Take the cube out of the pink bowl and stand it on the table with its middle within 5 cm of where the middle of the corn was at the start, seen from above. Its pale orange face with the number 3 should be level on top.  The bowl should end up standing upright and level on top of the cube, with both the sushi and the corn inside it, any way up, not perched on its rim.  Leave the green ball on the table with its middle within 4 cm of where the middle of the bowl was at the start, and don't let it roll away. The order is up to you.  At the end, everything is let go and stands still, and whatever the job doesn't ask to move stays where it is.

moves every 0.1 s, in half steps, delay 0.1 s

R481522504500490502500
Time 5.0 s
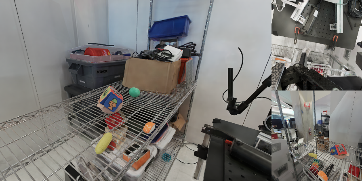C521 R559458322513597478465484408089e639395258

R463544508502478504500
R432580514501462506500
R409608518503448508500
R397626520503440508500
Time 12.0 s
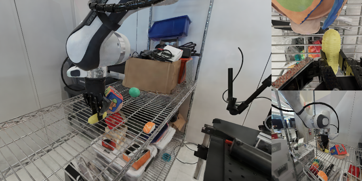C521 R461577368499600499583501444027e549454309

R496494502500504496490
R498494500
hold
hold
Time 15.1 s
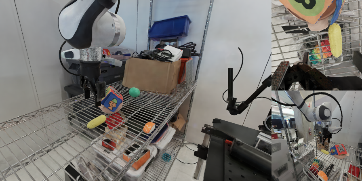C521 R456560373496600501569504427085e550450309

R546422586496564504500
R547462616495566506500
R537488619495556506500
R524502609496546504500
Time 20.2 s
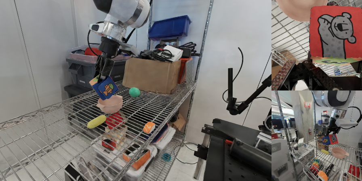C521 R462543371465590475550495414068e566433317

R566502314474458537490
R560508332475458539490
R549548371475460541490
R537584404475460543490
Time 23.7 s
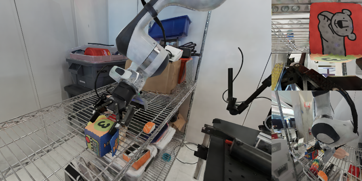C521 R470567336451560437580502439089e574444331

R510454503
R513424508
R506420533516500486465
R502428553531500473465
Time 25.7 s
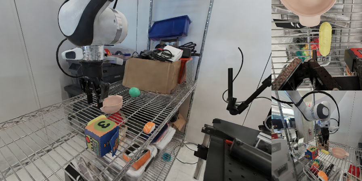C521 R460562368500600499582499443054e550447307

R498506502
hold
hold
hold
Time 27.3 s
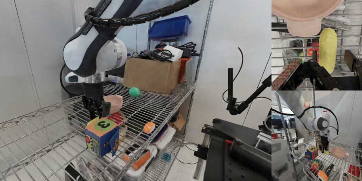C521 R461581368502600500582498443054e548459309

R489506509
R491502507
R493502505
R496502504500500502460
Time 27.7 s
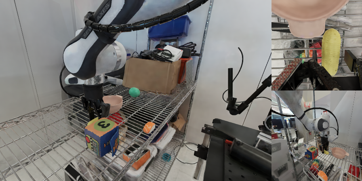C521 R460582368501600500582499443054e547461309

R498502504500500502460
R500502502500500502460
R502502502500500502460
R502500500500498500469
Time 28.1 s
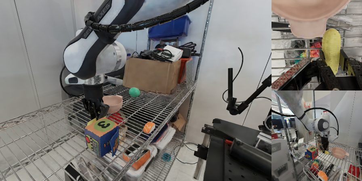C521 R460583369500600500582499442029e548462309

R504500498500498500473
R504480498500500500473
R504458498500500500473
R504410502502520500490
R508364503502540500490
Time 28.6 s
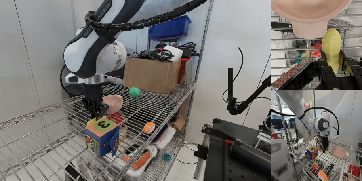C521 R458580370499600500581501441027e548459310

R520348522502560500490
R538350539500574496490
R556394575498582496490
R563438604496586498490
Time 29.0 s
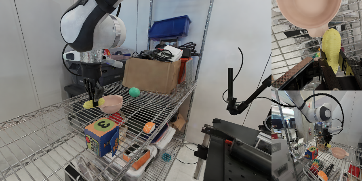C521 R457562376498600504561504421027e550453310

R556496609496582500490
R542534606498574502490
R520542567498550500490
R501534530498528500490
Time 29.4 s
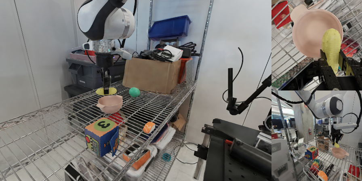C521 R467558393499600504525504403027e552454314

R488516503498512500490
R485500492498506500490
R489492491
R495490491
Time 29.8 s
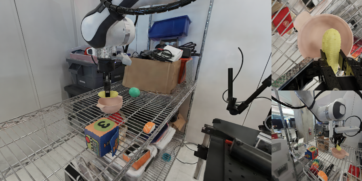C521 R467563396499600505518505402027e552460316

R499494494
R500498496
R502502498
R504504500
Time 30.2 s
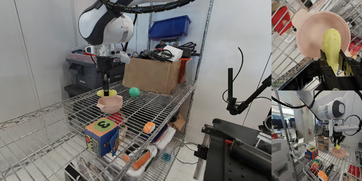C521 R466561395500600504517504401027e552461316

R504504500
hold
hold
hold
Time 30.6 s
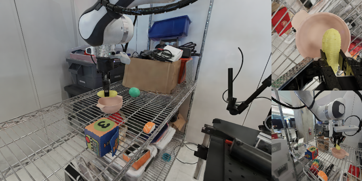C521 R466562395500600504516504401027e552461315

hold
R501510510504498502490
R504520519506498503490
R506540535512498503490
R509556547518498502490
R509570543518498502490
R506576537516498502490
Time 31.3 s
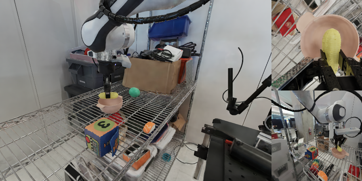C521 R467568400499600509516509402027e551464316

R501568524512498501490
R496560518508498501490
R494540515506498501490
R492526515506498501490
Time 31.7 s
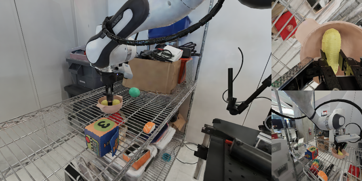C521 R468577401499599511517511402027e551470316

R494514517506500501490
R494506517
R498502514506500501514
R503500512504502500512
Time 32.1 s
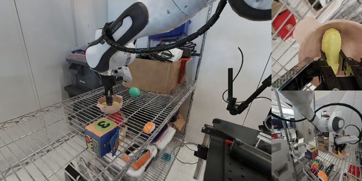C521 R468580401499599512517512402027e551473317

R505500511504502500512
R505500509504502500505
R505484507
R505468507
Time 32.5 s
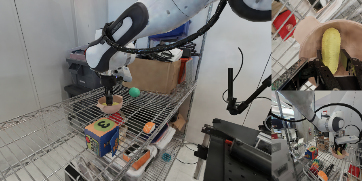C521 R468580401499599512517512402039e551473317

R509438505504498500500
R512412499
R535386480498480496515
R555368458497462494515
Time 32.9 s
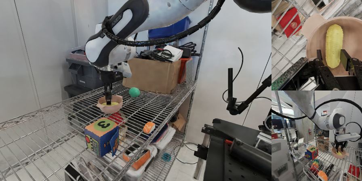C521 R466573403497599513517514402041e552468316

R591392424493450491512
R617422391491442491500
R641460361489438491500
R664492336485436488500
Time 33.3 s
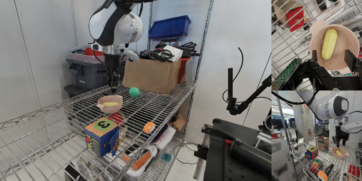C521 R473555400494599513541514410055e556446313

R684516320483436486500
R695528313484436484500
R690530317485434486500
R671520328489432493500
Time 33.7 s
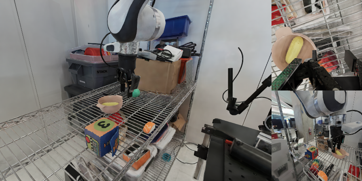C521 R496559381499600504565504424055e564427309

R633508358492440497500
R606504385494450499500
R565494421498466502500
R536486448502476502500
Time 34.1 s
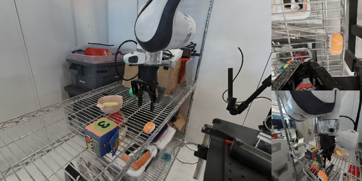C521 R511564367501600499580499440055e570418306

R516482468502484502500
R507480477504488502500
R502482480502490502500
R502484480502490502500
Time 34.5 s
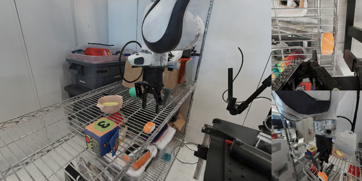C521 R514564364501600499582498443055e572416305

R504486482502492502500
R503490488502494502500
R505494494
hold
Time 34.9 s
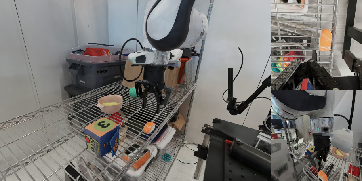C521 R515562361500600500584500446055e574414304

hold
R498504504
R496504504
R496504504
R496504504
R496504504
R496504504
R496504504
R496504504
R495528506500508500500
R493554509500514500500
R493584511500518500500
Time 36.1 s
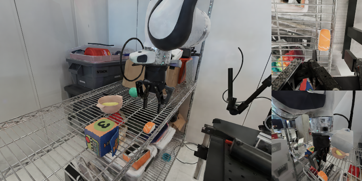C521 R515563361500600500584500446055e574415305

R493606511500520500500
R493600511498516500500
R491588509498512500500
R489562509498510500500
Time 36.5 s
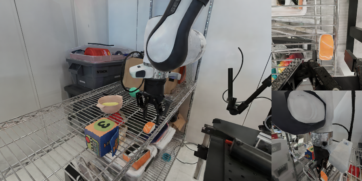C521 R516575362501600500581500442055e569421309

R487540507500508502500
R487522505500508502500
R490510503500506502500
R492504501498506502500
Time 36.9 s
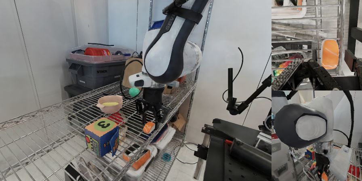C521 R515581363501600501581500441055e566426311

R492502499498506502500
R494504497498506502460
R496504498498506502460
R498504498498506502460
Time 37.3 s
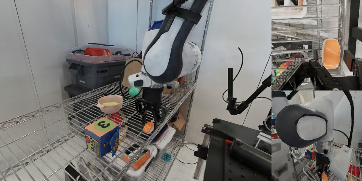C521 R515581363501600501580500441046e566426311

R498502498498504500460
R500500498500502500469
R502500496500500500472
R502482496500500500472
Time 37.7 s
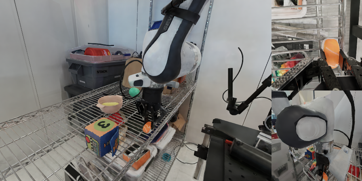C521 R514581363500600500579500439028e567426311

R502462496500500500472
R492420503500512500490
R481380510500524500490
R455370525498538498490
R435376539498546498490
R407414558498550496490
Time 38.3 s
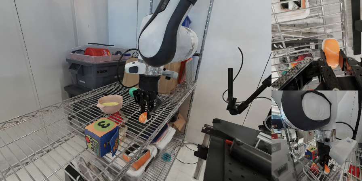C521 R507566367498600500569501427028e568422309

R387454572498552496490
R372486584498554496490
R362508593501554494490
R356520600501556494490
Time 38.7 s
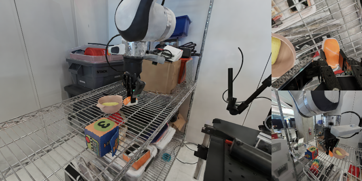C521 R490558377497600499546500411028e564428309

R355522602501554494490
R390518580503538494490
R407514570505528494490
R421506559505524494490
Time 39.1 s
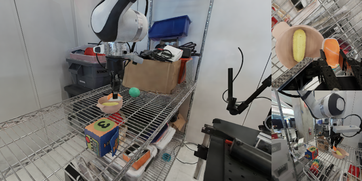C521 R475560387498600498526499403028e557444314

R443500542505518494490
R462500530504510496490
R482502518504504496490
R493498511
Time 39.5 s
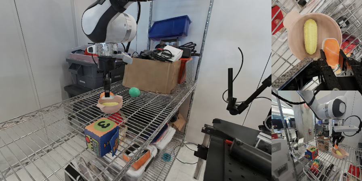C521 R467561392498600499517499402028e553456316

R499496508503500494490
R503492506503500494490
R503494506
R502496502
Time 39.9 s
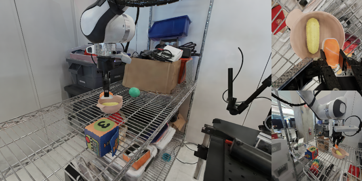C521 R466561393499600499517500401028e553459317

hold
hold
hold
hold
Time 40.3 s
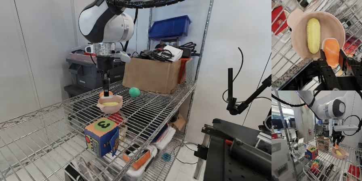C521 R466561393500600500517500401028e553460316

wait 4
R508514501
R514528504
R516550504498500498490
R517568506
R509570505
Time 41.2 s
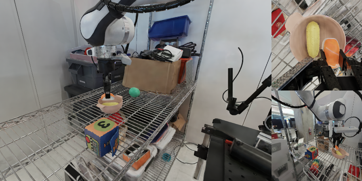C521 R469566393502600499517499401028e552462317

R499566508
R491548509
R487532511503500506490
R486516513503500506490
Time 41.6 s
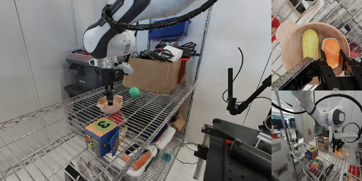C521 R471574392504600499517498401028e552466317

R489506511503500506490
R491502509502500504514
R493500507502500504511
R496502504502500504511
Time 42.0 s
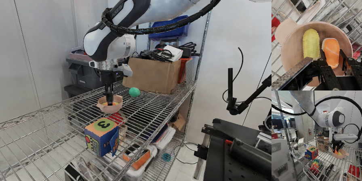C521 R470575393503600499517499401035e552467317

R498502504
R498486504
R498472502
R500444498502496504500
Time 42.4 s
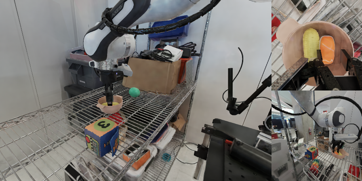C521 R470575393503600500517499401039e552466317

R505420494504494504500
R524406470509474505490
R542402446513456508490
R556418430516450504493
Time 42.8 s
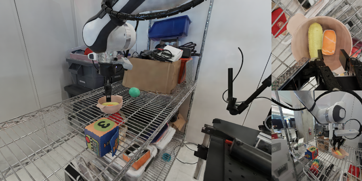C521 R468564394497600504523505403029e553457315

R567432421514452502500
R565460427508464497500
R553478444504476496500
R537486460502484498500
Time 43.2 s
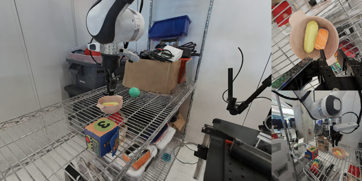C521 R472557389496600508538510408029e555442311

R523490472502488498500
R517492478502490500500
R510492481504490500500
R510494481502492500500
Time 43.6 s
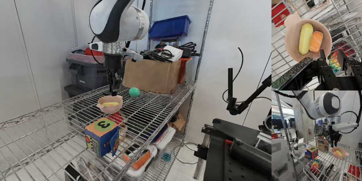C521 R475556387496599509541510409029e556437309

R512498483
R513504489
R508506497
R504506502
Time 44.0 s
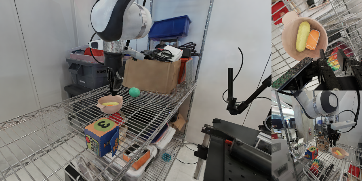C521 R476555384495599510543511411029e558434308

R499504506
R497502506
R495502506
R496502504
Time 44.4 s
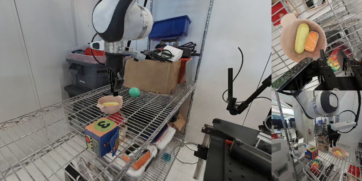C521 R477556384496599509543510410029e558434308

R494502503
R494502503
R496502504
R496502504
R496502504
R496502504
R498502504
R498504504
R498504502
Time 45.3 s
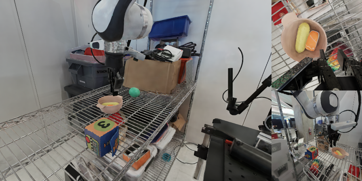C521 R476555384495599509543511410029e558434308

R500504502
R500504502
hold
hold
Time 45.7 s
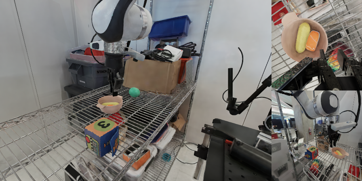C521 R476556384495599509543511411029e558435309

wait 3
R500522500
R498546502
R496574504
R491594507
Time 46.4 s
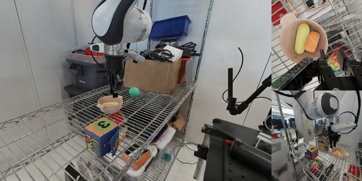C521 R476559384496600509543510410029e557437309

R489588511
R486576513
R484550512
R485530510
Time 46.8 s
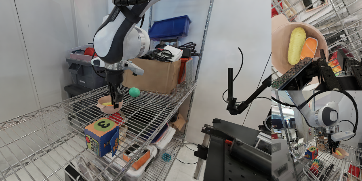C521 R477572385497600509544509411029e554444311

R485512506
R487504505
R490500503
R492500501
